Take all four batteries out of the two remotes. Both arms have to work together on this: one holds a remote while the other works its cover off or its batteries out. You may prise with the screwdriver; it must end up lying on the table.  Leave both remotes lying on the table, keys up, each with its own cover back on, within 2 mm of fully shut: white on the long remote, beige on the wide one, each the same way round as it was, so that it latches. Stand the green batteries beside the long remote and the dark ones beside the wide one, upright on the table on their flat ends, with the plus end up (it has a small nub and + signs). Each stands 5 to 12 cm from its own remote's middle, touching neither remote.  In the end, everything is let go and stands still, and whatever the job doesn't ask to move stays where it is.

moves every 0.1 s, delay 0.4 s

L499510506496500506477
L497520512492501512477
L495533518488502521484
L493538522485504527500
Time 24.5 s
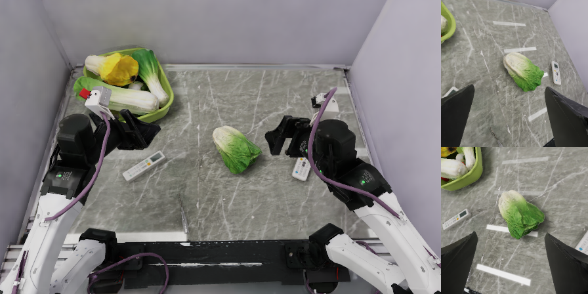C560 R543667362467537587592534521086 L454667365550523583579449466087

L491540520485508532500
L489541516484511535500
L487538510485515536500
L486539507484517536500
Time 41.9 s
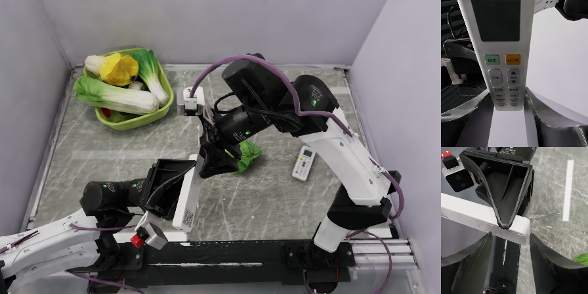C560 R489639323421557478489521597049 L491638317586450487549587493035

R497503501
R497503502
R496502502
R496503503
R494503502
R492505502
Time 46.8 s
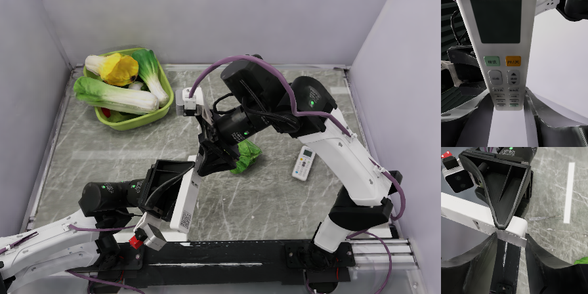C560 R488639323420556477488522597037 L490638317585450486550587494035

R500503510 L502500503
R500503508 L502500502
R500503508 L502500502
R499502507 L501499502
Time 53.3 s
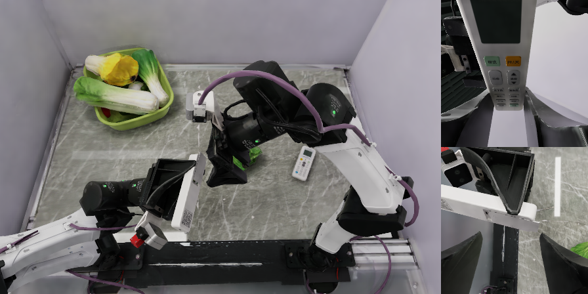C560 R493637321421560489497514599074 L491638317586450486550587493035

R497497507512516499500
R497498509509513500500
R497499510507510500500
R497499511505508501500
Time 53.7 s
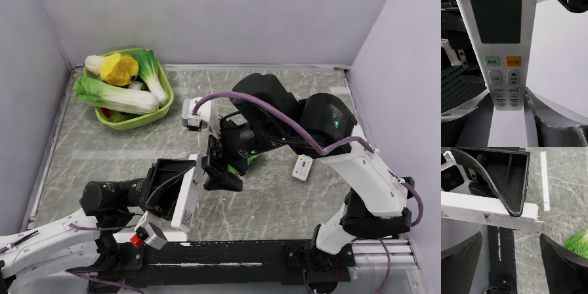C560 R493637320422563501506507600074 L491638317585450486550587493035

R496498509504506501500
R496498507503505501500
R496498506503504501500
R496498504503503501500
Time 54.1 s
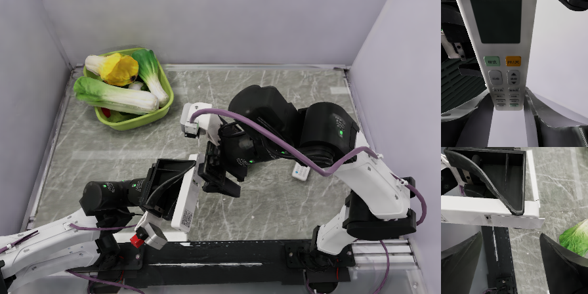C560 R493637319423563511514500599074 L491638317585450486550587493035

R496499503
R497500502
R498501501
hold
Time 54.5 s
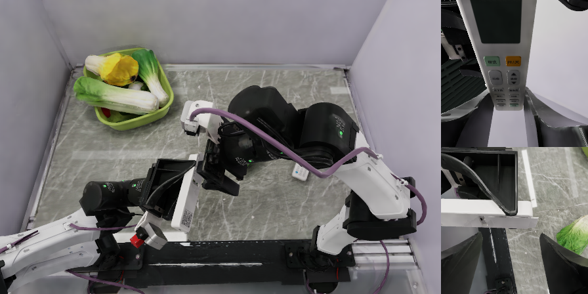C560 R493637321424563515518498598074 L491638317585450486550587493035

R500502500
R500502499
R500502499
R500502499
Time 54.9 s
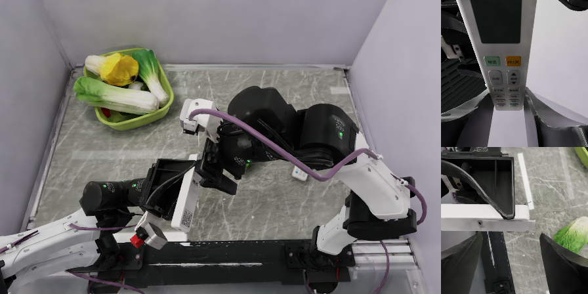C560 R492636321423562517519497598074 L491638317585450486550587493035

R500502499
R500502499
R500502499
R500502499
R498503502498500499500
R497505504
R497505504
R497504504
R497503502
R498502503
R498502503
R498501503
R498500503
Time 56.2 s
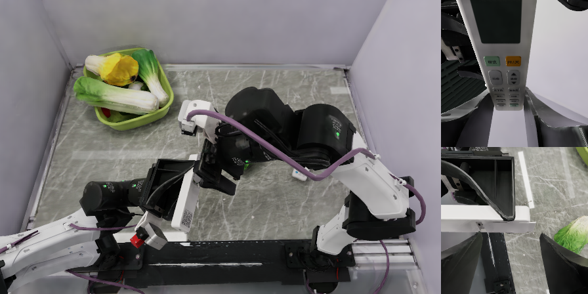C560 R492637321424562517519497598074 L491638317586450486550587493035

R498500502
R498499501
hold
hold
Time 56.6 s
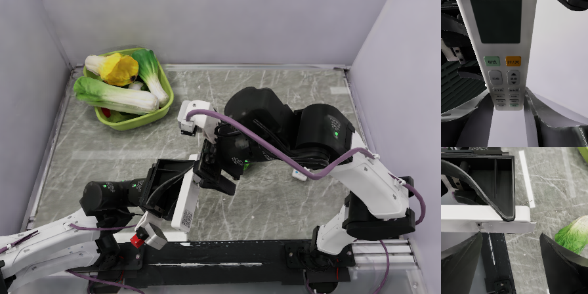C560 R492637322424563516519497598074 L491638317586450486550587493035

hold
hold
hold
hold
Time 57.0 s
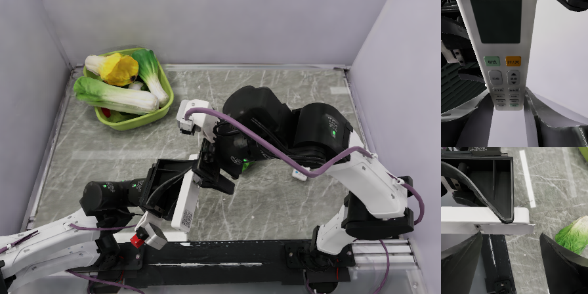C560 R491638322424563516519498598074 L491638317586450486550587493035

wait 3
R499499501
hold
R498500501
R497501501
R497502501
R497503501
R498504501
R498504501
R499505501
R499505501
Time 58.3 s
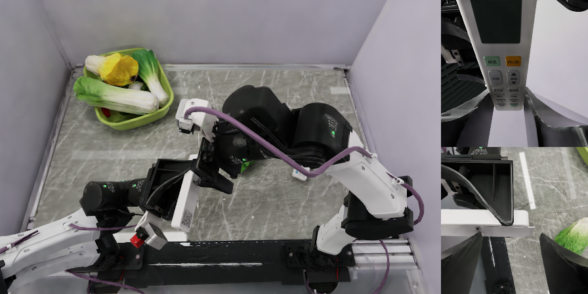C560 R490637322423562516519498598074 L491638317586450486550587493035

R500505501
R500504500
R500504500
R500503500
R500502500
hold
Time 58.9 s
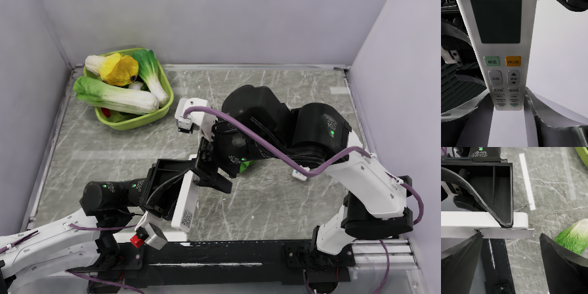C560 R490637322423562516519498598074 L491638317586450486550587493035

hold
hold
R500501500500501500495
R500501500500501500495
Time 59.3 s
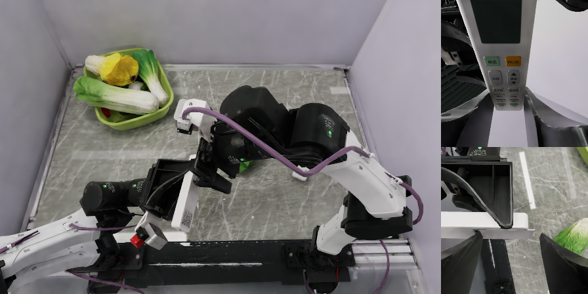C560 R490638322424562516519498598074 L491638317586450487549587493035

R500500500500501500495
R500499501500501500492 L500498499
R500499501500501500495 L500498499
R500499501501501500492 L500498499
R500499501501501500492
R500498501501501500495
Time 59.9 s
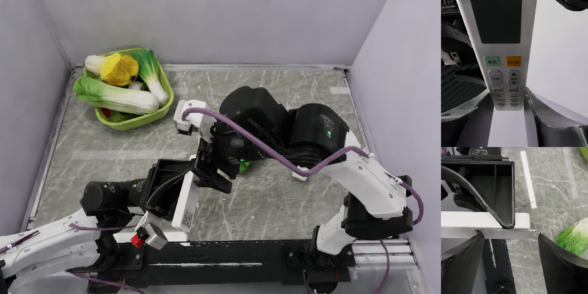C560 R490638322424563515518499598069 L491639317586450487549587493035

R501498502501501500492
R501499502501501500495
R501499502501501500495
R500499500501501500506
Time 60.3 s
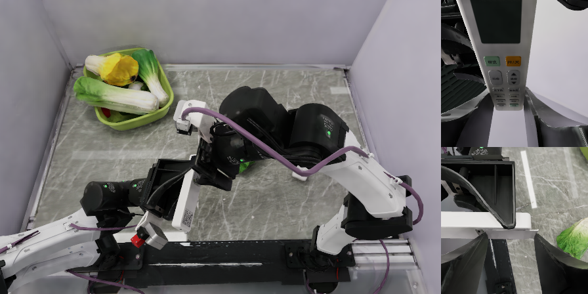C560 R490638322424563515519499598060 L491639318586450487549587493035

R500499499
hold
R499499498
R499499497
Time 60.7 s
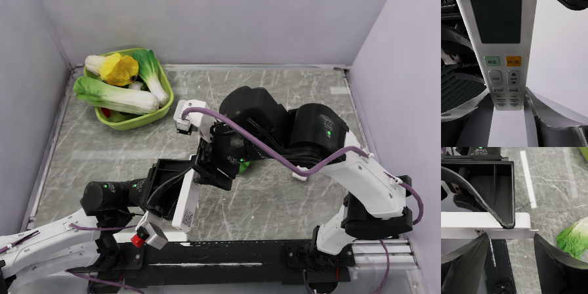C560 R490638322424563516519498598059 L491639318586450487549587493035

R499499497
R499500496
R499500496
R499500496
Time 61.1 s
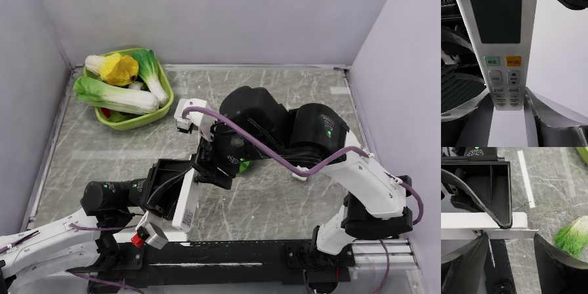C560 R490638323424563518521498598059 L491639318586450487549587493035

R499500496
R499500497
R499500497
R499500497
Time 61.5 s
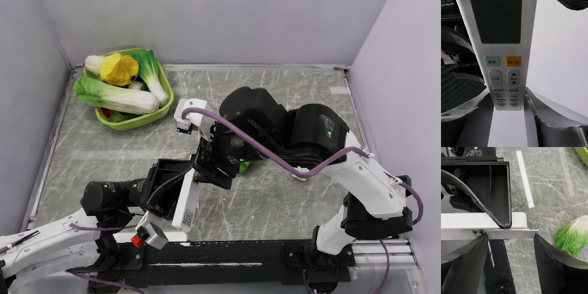C560 R490638323424563519521497598059 L491639318586450487549587493035

R499500498
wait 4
R501500499
R502500499
R503499499
R504499499
R505498499
R506498500
R508497500
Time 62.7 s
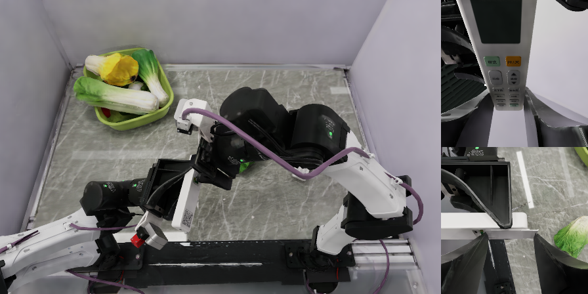C560 R490638323424563518521497598059 L491638317586450487549587493035

R511496501
R513495501 L500502501
R515494502 L500502501
R516494503
